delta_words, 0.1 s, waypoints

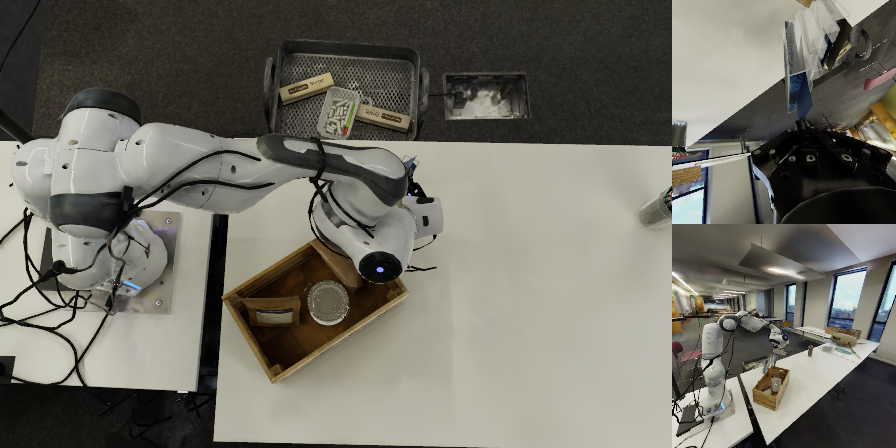R 144 1216 431, 22 67 71, -80 -29 52, 1. Camera 1517, 0 97 26, 100 0 0

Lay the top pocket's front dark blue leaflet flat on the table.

R near 1 tipaway 0 close 1
